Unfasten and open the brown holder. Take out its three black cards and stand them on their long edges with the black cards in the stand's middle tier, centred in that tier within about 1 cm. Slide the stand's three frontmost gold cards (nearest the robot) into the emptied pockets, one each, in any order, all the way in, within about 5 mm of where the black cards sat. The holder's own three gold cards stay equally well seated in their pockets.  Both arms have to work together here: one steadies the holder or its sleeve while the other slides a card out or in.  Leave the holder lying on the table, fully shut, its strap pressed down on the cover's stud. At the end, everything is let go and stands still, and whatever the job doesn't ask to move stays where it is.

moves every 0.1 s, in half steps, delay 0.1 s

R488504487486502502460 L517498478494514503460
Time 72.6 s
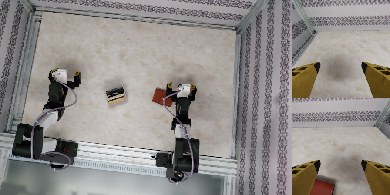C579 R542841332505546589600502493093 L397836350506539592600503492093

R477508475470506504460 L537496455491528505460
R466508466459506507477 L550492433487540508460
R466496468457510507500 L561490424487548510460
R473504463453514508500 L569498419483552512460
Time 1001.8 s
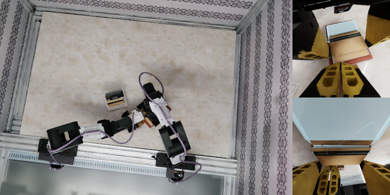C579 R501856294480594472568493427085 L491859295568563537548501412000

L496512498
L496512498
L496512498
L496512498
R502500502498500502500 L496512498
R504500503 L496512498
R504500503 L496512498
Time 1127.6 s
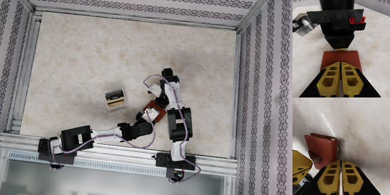C579 R518858309484594471556533576000 L507852300554557562575501434000

R490492483 L498504498
R490492483 L498504498
R490492483
R490492483
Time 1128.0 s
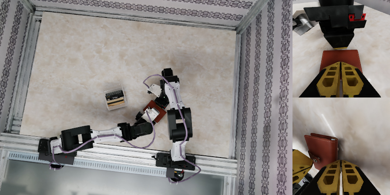C579 R518858309484594471556533576000 L507852299554558561574501433000

R490492483
R490492483
R490492481
R490492483
R490492483 L500502500
R490492483
R490492481 L500504500
R490492481 L500506500
R490492483 L500506500
R490492483 L500506500
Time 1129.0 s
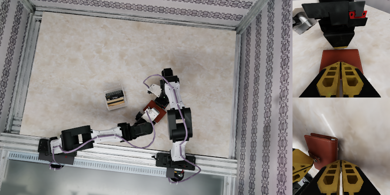C579 R518858309484594471556533576000 L507853299553559561574502433000

R490492483 L502504500
R490492483 L500506500
R490492483 L502506500
R490492483 L502508500
R490492483 L502510500
R490492483 L502510500
R490492483 L500508500
R490492483 L502508500
R490492483 L500508500
R490492483 L500508500
R490492483 L498508498
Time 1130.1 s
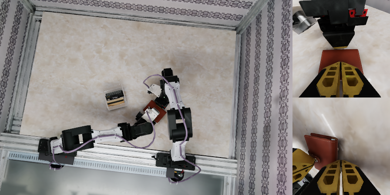C579 R518858309484594471556533576000 L507853299554558561574501433000

R490492483 L498508498
R490492483 L496508498
R490492483 L496508498
R490492483 L494508499
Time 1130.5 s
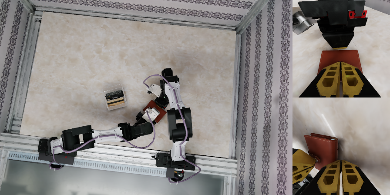C579 R518858309484594471556533576000 L508853299554558561574501433000

R490492483 L494508499
R490492483 L494508499
R490492483 L494508499
R490492483 L494508499
R490492483 L494508499
R490492483 L496508498
R490492483 L496506498
R490492483 L496506498
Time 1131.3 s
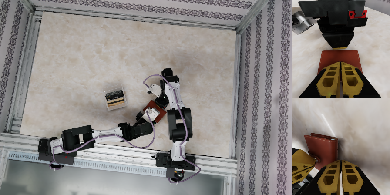C579 R518858309484594471556533576000 L508853299555557561574500433000

R490492483 L496506498
R490492483 L496506498
R490492483 L496506498
R490492481 L496506498
R490492483 L496506498
R490492483 L496506498
R490492483 L496506498
R490492483 L494508497
R490492483 L494510497
R490492483 L494512497
R490492483 L492512497
R490492483 L491514495
R490492483 L491516495
R490492481 L489518495
R490492483 L489520493
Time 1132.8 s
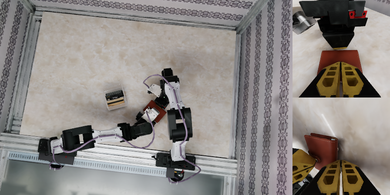C579 R518858309484594471556533576000 L508853299555557561574500433000

R490492483 L489520493
R490492483 L489520493499500506500
R490492483 L489520493499500508500
R490492483 L489520495499500508500
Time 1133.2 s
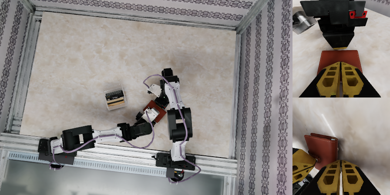C579 R518858309484594471556533576000 L508853299556556561574499433000

R490492483 L489518495499498506500
R490492483 L490516497
R490492483 L490516497
R490492483 L490516497501498506500
R490492483 L490518497501500506500
R490492481 L488522497499498506500
R490492483 L486524498499498506500
R490492483 L485524496499498506500
R490492483 L485528496499498506500
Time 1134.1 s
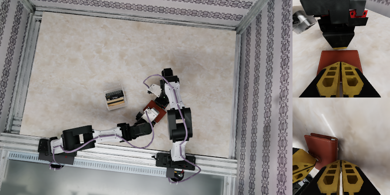C579 R518858309484594471556533576000 L508854299556556561574499433000

R490492483 L483530496499498508500
R490492483 L481532496499498508500
R490492483 L481534496499498510500
R490492483 L481534496499498510500
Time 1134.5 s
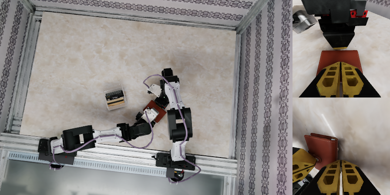C579 R518858309484594471556533576000 L508854299557555562574498433000

R490492483 L481534496499498510500
R490492481 L481534496497498512500
R490492483 L481534496497500512500
R490492483 L481534496497500512500
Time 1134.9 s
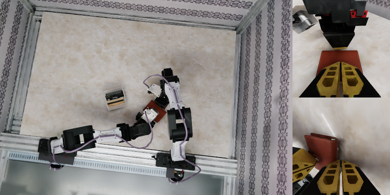C579 R518858309484594471556533576000 L508854299557554562575498433000

R490492481 L481534494497500512500
R490492483 L483534494497500512500
R490492481 L483534494497500512500
R490492483 L485526496497500512500
R490492483 L487518495497500512500
R490492483 L490512497497500512500
R490492481 L492504499497500512500
R490492483 L494498499497500512500
R490492483 L496490497497500512500
R490492483 L493480493497500510500
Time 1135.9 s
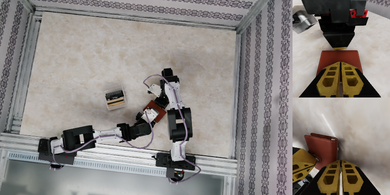C579 R518858309484594471556533576000 L508854299556555562575499433000

R490492483 L488470487497500508500
R490492481 L489470489499500506500
R490492483 L489472493499500506500
R490492483 L491474495
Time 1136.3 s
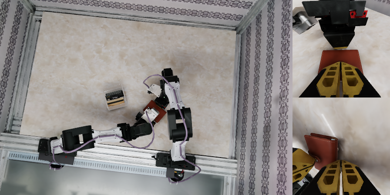C579 R518858309484594471556533576000 L507853299555557562575500433000

R490492483 L491474495
R490492483 L493472495
R490492483 L493472495
R490492483 L491474495
R490492483 L493474495
R494492487 L491470493
R497490492 L489466491
R500490496 L489462489
R502488502 L488458487
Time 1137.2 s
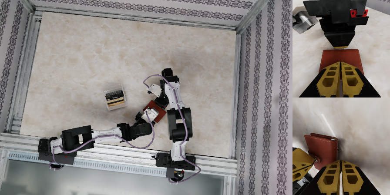C579 R518858309484594471556533576000 L507853299554557562575501433000

R505486505 L490458487
R505484507 L495458489
R503486508 L497458490
R503486508 L499458490
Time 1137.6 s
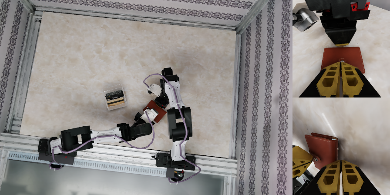C579 R518858309484594469556534575000 L505853299552559561575503433000

R501484508 L499458490
R499482508 L499458490
R499482508 L503458494501498494500
R499486510 L510460499503498490500
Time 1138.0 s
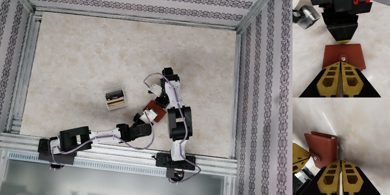C579 R519857308484593468556535575000 L503854297550562560574505433000

R499490510 L517458504502498486500
R499496508 L521458508504498483500
R499498506 L519464508504498485500
R499498506 L519472506505498487500
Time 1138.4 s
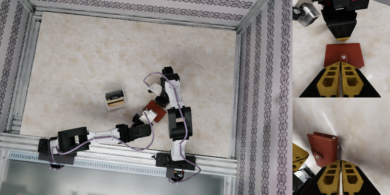C579 R519856309484593468556535575000 L503852297550562560574505433000

R498498504 L517478506503500490500
R498498504 L517482504503500490500
L514484502501500492500
L510488503501500494500
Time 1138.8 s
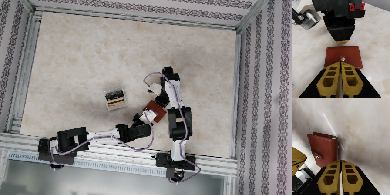C579 R519856309484594468556535575000 L504850297551560561575504434000

L508492501
L506494501
L504494502
hold
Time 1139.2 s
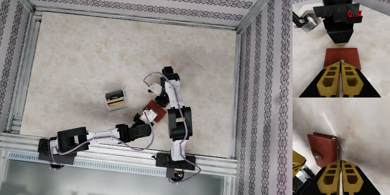C579 R519856309484594468556535575000 L505849297553559562575502434000

hold
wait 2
L502508504495498505529
L505514507489496509529
L503524512486496514517
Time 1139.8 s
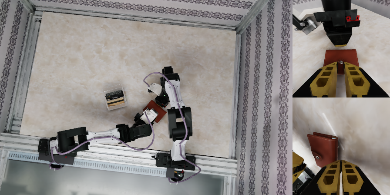C579 R519856309484594468556535575000 L506847298553558562575501434020

L495546511483496522500
L482566504481498526500
L477580507483498528500
L472592505485498528500
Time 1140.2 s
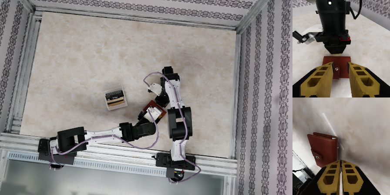C579 R519856309484594468556535575000 L510841299554558561576497435029

L474594503487500526500
L476588503489500524500
L478580503488500520500
L480578504490500519500
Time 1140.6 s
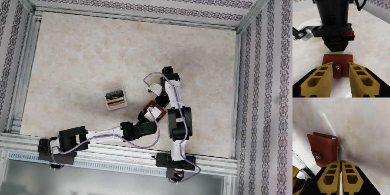C579 R519856309484594468556535575000 L510844299551561560577499436029

L480580504490500519500
L480582504490500519500
L482576504490500517500
L482570504490500517500
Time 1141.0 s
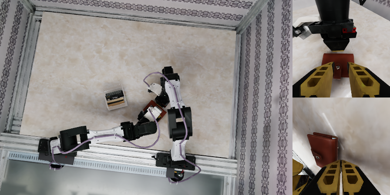C579 R519856309484594468556535575000 L509846299551562560577499436029

L482566504492500515500
L482566502492500515500
L482566502492500517500
L484560502492500515500
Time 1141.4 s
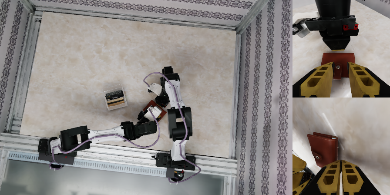C579 R519856309484594468556535575000 L509848299550564559577500436029

L486540500495500511500
L492516499497500504500
L496502498
L496502498
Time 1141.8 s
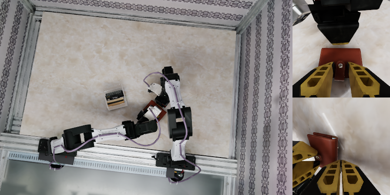C579 R519856309484594468556535575000 L508854300546568557577501436029

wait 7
L496504500
L496504500
L496502500
L496502500
L496502500
L496502500
hold
hold
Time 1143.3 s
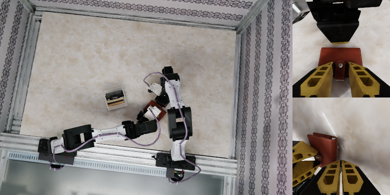C579 R519856309484594469556535575000 L508855299546568557577501436029

L500500500
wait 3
L500500500500500500495
L500500500500500500495
L500500500500500500495
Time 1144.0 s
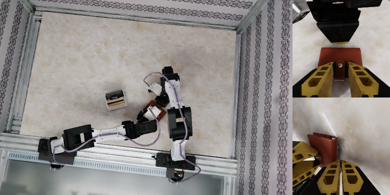C579 R519856309484594469556535575000 L508855299547568557577501436026

L500500500500500500495
L500500500500500500495
L502500498500502500495
L502500498500500500495
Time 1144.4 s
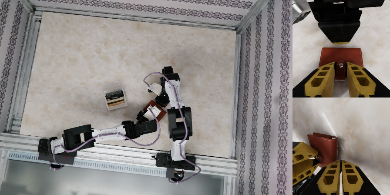C579 R519856309484594469556535575000 L507855300546568558577501436022

L502500498500500500495
L502500498500500500509
hold
hold
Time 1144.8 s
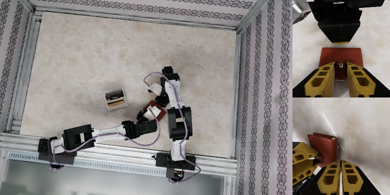C579 R519856309484594469556535575000 L507855300546568558577501436021

hold
L502498498
L502496500
L500494500
L500492500
L500490500500502502500
L500488502
L500488500
L500488500
L500488500
L500488500
L500488500
L502488502
L502486502
L502488502
